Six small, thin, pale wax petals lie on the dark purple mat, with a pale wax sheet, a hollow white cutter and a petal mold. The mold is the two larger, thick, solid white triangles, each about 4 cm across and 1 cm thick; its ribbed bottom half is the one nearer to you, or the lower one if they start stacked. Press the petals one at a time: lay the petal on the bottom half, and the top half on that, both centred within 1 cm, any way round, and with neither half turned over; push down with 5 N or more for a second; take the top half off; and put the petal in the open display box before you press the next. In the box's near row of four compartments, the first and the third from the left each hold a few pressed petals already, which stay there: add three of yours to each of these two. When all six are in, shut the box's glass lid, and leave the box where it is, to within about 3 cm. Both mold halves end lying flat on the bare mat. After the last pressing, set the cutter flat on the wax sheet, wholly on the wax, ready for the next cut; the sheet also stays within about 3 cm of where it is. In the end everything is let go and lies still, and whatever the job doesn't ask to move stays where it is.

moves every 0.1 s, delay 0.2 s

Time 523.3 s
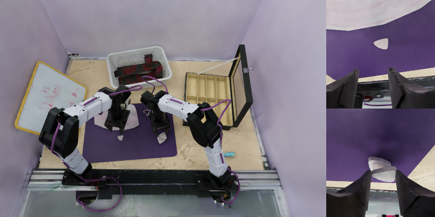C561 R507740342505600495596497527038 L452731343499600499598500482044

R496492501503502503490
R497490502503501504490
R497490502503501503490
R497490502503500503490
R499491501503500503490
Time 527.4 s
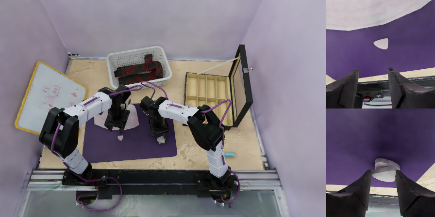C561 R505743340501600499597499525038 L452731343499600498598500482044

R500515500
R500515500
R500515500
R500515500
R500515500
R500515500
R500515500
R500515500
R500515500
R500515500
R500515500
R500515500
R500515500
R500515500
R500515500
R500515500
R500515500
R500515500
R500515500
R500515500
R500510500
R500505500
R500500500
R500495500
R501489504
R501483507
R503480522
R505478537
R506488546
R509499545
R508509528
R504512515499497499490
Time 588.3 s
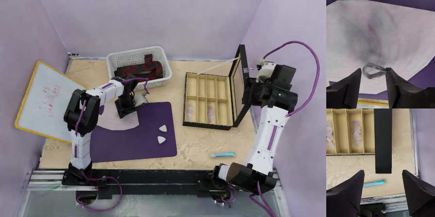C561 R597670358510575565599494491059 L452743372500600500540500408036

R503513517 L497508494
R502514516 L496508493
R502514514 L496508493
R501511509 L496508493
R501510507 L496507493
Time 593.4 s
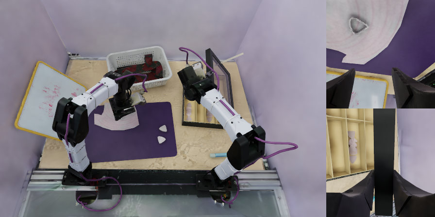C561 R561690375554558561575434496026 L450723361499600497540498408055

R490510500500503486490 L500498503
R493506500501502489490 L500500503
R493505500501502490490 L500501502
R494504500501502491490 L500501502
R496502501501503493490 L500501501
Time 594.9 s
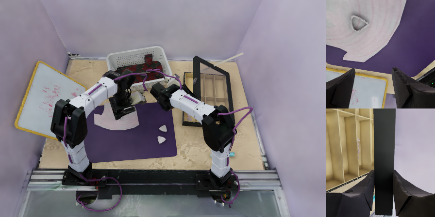C561 R549704376569540560552414498026 L451721361499600499540500408055

R502492501
R502493501
R501493501
R501493501
R501493501
R501493501
R501493501
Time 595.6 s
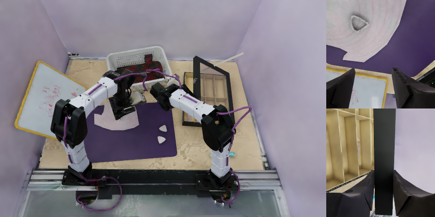C561 R549704376570540559551414498026 L451721361499600499540500408055

R501493502
R501494502
R501494502
R501494502
R501495502
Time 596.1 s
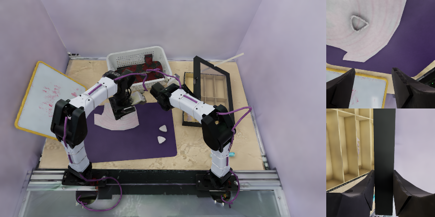C561 R549703376570540559552415497026 L451721361499600499540499408055

R501495501
R501495501
R501495501
R502495501
R501495501
R501495501
R501495501
R502496501
R502496500
R501496500
R501497500501500499526
R502497500500500499526
R501499499499500500523
R498508497496500504500
R497509496496500505500
R497509497496500505500
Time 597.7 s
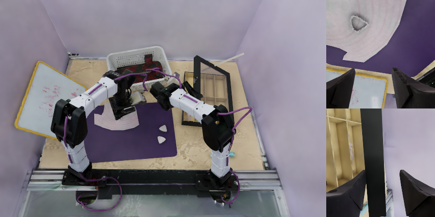C561 R550700377572534561548413492051 L451721361499600499540499408055

R498509497496500504500
R494516497496500505500 L493499499
R490523498496500505500 L486497497
R486531499497500507500 L472493494
R483539500497500508500 L460489490
R483540499497500507500 L462487490
R483548499497500508500 L461483489
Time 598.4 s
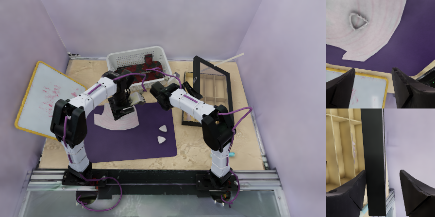C561 R549701377571536561551414492051 L448721361499600498540499408055

R485553499497500510500 L460484487501503499500
R488550498496500509500 L465489486499503500500
R488553498496500509500 L468490486498502500500
R489554497496500509500 L474491487498503500500
R490552497496500508500 L482495488498503500500
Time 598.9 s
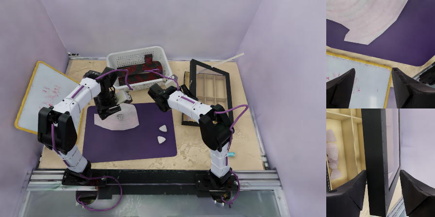C561 R545709378566542562559420491051 L434716359500600501542501409055

R491549497496500506500 L487496489498503500500
R490542497495500504500 L493497490
R489538496496500503500 L495498491
R487533496496500502500 L495498491
R485528496496500502500 L495498491
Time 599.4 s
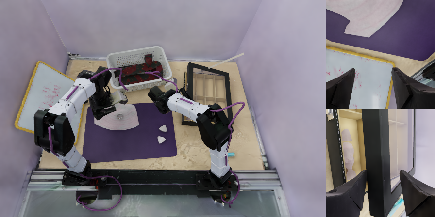C561 R542717378563547562565424491051 L430715358499600500540500408055

R483522496496500501500 L496497493
R481517497496500501500 L497497496
R480509492496500500508 L499499498
R480506486495500500508
R482503479494501499506
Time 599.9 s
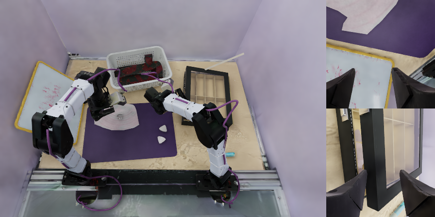C561 R537718379561548563567426490052 L429714356499600499539500408055

R486502476494501498500
R491504475493502497500
R495507477493502497500
R496509480493502497500
R496511483494502497500
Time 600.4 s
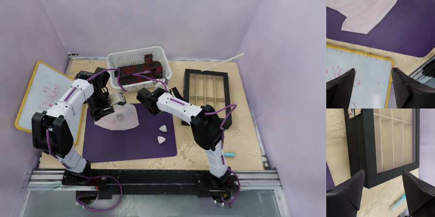C561 R531711374560548564568428490059 L429714356499600499539499408055

R496512485494502498500
R496513486494501498500
R496514487494501498500
R495513487494501498500
R495513488494501498500
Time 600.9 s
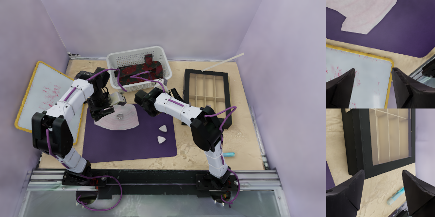C561 R530708371561548564568427490059 L429714356500600499539499408055

R496514490494501498500
R497517491494501498500
R498519493494501498500
R497519494494501499500
R497519494494501499500
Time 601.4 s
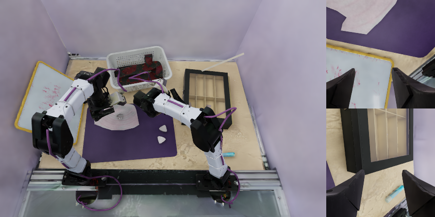C561 R529706369561547564567427490059 L429714356500600499539499408055

R497519494494501499500
R497518494495501498500
R498514495496501499500
R499507497
hold
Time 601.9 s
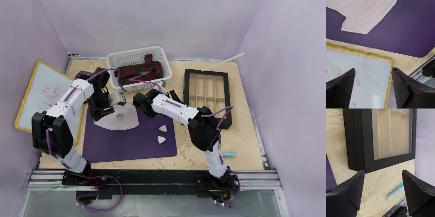C561 R528710368562549561566426492059 L429714356500600499539499408055

R501498500
R501498501
R501498501
R501498501
R501498501
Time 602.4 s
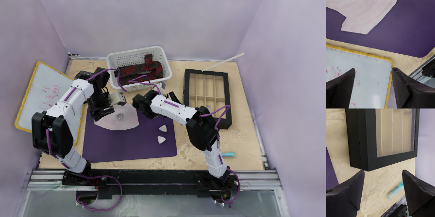C561 R528712367562550560566425493059 L429714356500600499539499408055

R501498501
R501498501
R501498501
R500498501
hold
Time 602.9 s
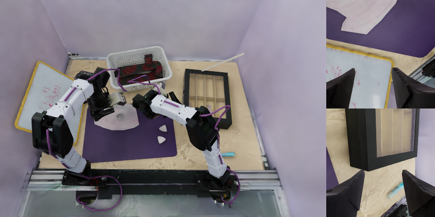C561 R528712367562550560566425493059 L429714356500600499539499408055

hold
hold
hold
hold
hold
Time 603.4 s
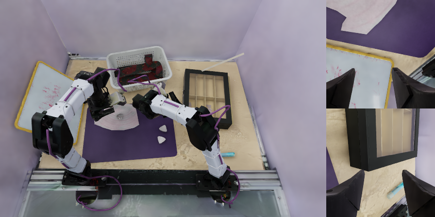C561 R528711367562550560566425493059 L429714356500600499539499408055

hold
hold
hold
hold
hold
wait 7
done
